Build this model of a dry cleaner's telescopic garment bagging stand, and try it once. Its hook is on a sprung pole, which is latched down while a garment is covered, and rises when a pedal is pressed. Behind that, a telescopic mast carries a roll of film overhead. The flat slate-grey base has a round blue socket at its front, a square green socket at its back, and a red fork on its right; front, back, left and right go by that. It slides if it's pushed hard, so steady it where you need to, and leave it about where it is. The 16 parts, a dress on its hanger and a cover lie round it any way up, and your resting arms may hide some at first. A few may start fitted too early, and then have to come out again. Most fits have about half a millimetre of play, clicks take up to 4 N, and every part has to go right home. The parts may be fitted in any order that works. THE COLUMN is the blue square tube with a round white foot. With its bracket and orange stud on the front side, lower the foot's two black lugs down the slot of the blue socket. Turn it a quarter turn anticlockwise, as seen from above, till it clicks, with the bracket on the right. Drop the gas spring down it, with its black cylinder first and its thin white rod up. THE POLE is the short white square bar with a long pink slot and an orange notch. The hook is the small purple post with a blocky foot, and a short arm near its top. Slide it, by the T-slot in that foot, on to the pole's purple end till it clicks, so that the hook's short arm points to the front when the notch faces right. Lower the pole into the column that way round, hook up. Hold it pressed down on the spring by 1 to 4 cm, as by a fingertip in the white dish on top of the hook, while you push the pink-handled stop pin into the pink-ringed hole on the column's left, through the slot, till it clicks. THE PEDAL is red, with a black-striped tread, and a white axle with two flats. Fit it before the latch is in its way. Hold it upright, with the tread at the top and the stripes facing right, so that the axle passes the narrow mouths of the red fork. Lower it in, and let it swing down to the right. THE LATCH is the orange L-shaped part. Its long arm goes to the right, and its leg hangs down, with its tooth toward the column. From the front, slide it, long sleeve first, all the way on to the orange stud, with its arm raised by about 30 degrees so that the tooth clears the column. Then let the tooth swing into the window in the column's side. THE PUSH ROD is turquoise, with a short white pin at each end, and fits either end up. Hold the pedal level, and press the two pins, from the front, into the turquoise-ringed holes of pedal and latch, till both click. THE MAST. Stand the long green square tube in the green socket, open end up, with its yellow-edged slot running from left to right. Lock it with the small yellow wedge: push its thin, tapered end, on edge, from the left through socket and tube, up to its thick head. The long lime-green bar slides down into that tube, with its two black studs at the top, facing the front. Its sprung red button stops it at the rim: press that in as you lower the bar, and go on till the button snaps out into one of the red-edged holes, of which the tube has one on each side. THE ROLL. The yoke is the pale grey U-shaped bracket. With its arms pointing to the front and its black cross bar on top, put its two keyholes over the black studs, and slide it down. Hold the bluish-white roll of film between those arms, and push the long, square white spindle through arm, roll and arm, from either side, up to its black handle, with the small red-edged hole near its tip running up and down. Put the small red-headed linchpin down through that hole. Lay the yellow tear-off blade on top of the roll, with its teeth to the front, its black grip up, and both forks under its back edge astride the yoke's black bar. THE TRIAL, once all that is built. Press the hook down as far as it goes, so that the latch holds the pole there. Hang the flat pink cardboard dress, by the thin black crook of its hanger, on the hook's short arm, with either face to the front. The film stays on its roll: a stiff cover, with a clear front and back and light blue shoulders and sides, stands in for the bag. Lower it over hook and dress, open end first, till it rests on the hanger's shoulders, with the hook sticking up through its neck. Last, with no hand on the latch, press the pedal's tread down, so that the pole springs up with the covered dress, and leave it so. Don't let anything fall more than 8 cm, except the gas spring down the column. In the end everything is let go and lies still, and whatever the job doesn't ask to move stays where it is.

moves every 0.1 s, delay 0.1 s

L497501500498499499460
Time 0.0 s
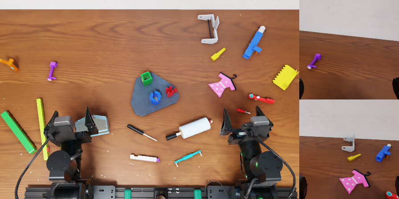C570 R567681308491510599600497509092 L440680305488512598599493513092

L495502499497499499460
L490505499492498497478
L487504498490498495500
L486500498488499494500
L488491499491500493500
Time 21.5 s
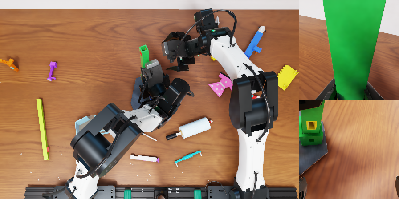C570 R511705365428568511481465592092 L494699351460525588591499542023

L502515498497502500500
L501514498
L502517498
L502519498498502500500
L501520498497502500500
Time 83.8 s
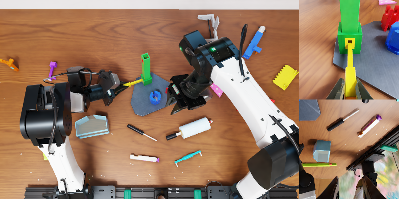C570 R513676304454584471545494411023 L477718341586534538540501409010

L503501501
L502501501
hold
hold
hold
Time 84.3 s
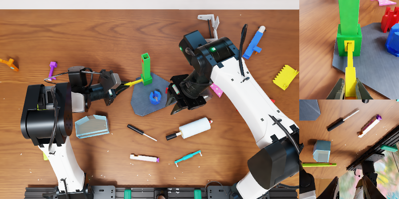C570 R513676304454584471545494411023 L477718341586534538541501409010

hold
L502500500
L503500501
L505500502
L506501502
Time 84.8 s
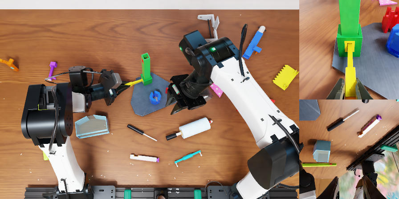C570 R513676304454584471545494411023 L478718341586534538541500409010

L508501503
L507502502
L507503503
L507503503
L508503504
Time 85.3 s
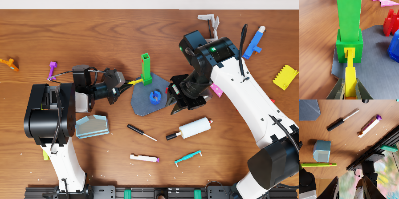C570 R513676304454584471545494411023 L481718342585535539541501409010

L507503503
L508503503
L508503504
L510503504
L508502504
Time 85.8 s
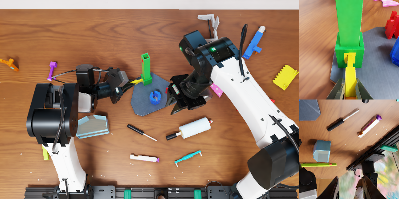C570 R513676304454584471545494411023 L483718343584536540542501409010

L509502504500502498491
L510502505501503498491
L512502506501503498491
L510502505500503498491
L510502505500503498491
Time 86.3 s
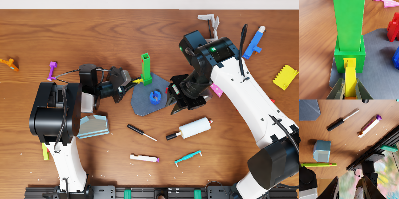C570 R513676304454584471545494411023 L485718344584536541543501410010

L511501505500503498491
L510501505500503498491
L508501504500503498491
L506501503501503497491
L506501503501503498491
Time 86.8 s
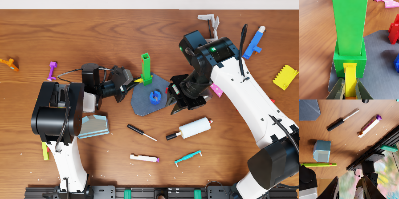C570 R513676304454584471545494411023 L487719345584536541543501410010

L506501503501503498491
L504500502500503498491
L503500502
L502500501
L500500500
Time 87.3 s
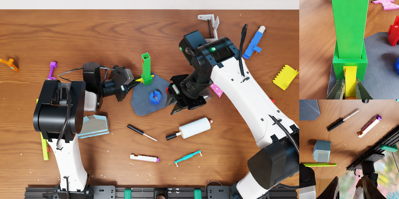C570 R513676304454584471545494411023 L488719346586534539541500409010

hold
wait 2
L500500500500500500514
L500500500500500500512
L499500500500499500509
L495504500
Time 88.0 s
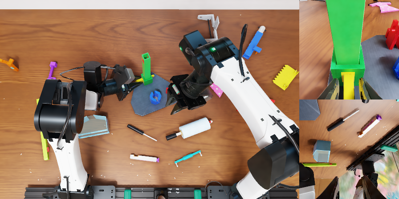C570 R513676304454584471545494411023 L489718346587533537539501408021

L494504500499497502500
L495505500499497502500
L495505500499497502500
L496505499498498501500
L497504498
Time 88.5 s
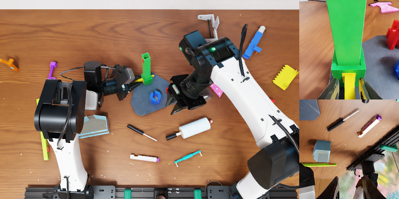C570 R513676304454584471545494411023 L489718346587533538539501408021

L498504497
L498503498
L498502499
hold
hold
hold
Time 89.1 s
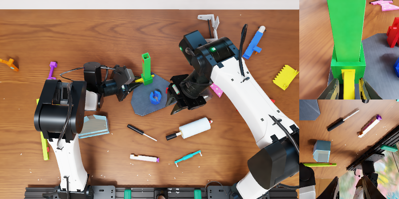C570 R513676304454584471545494411023 L489719346586534538540501408021

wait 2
L497499499
L493497498501499500500
L483493494
L476487491502500501500
L470480489501499502500
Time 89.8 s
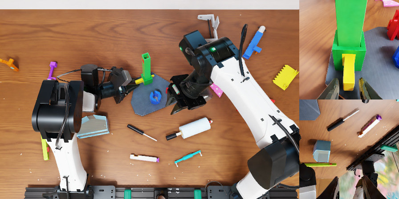C570 R513676304454584471545494411023 L484721343585537538543495410021

L468471490503498503500
L469473491501496505500
L469479491497493507500
L470483492495491509500
L468486494494489511500
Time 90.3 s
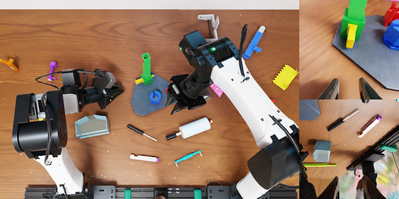C570 R513676304454584471545494411023 L470717336579546540552482417021

L466488495493489512519
L465490495492488512519
L464490497492488512510
L463488499492488513500
L461486502492488514500
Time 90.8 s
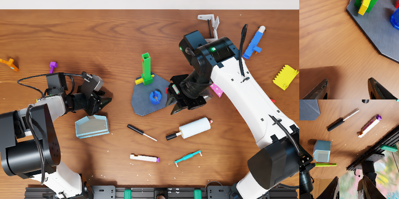C570 R513676304454584471545494411023 L458717328567564538568469433040

L459483505493488514500
L458483506493487514500
L457484504491486514500
L457484503490486514500
L456484503490486515500
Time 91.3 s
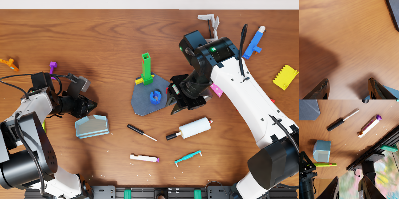C570 R513676304454584471545494411023 L444717322552580530582465454040

L456485503490486515500
L455485502490486515500
L455485501489486515500
L455487499488486515500
L455490498487485515500
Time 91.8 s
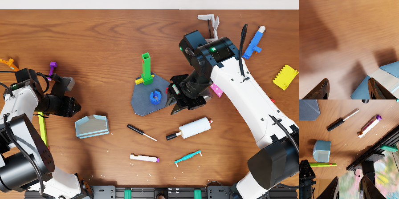C570 R513676304454584471545494411023 L430714317535592518592469477040

L454494496485485514500
L454495494484485514500
L454495495485485514500
L456494495486486514500
L459494496487487513500
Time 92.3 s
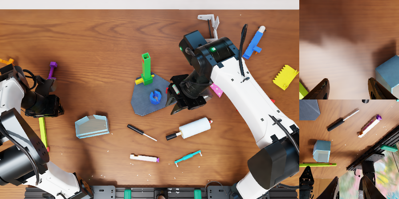C570 R513676304454584471545494411023 L416713311522598500598478502040

L465494498489489512500
L470494500491491511500
L474494501493493509500
L476495501495494508500
L478495502496495508500
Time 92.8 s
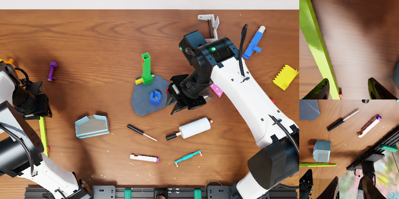C570 R513676304454584471545494411023 L406712307514598486598489517040

L481495503496495507500
L484495505498496506500
L484496504498497506500
L484495503498497506500
L483495504498497506500
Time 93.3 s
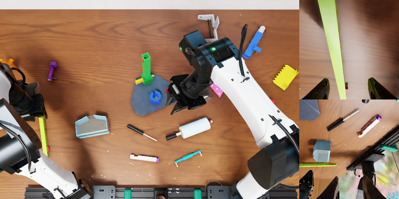C570 R513676304454584471545494411023 L403712306511597481597493523040

L486495505499498505500
L489496506500499504500
L491496507501499504500
L491496507501499503500
L492496507501500503500
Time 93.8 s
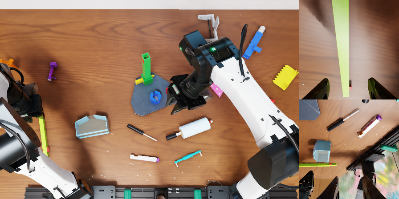C570 R513676304454584471545494411023 L401712305510597478597496525040

L492496507501500503500
L494497506
L496498504
L498499502
hold
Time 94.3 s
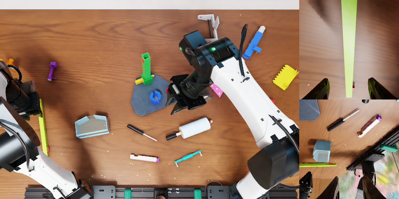C570 R513676304454584471545494411023 L399711307507598479597498526040

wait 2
L501503500
L501506499
L502514497
L502520495
L505525491
L506525488
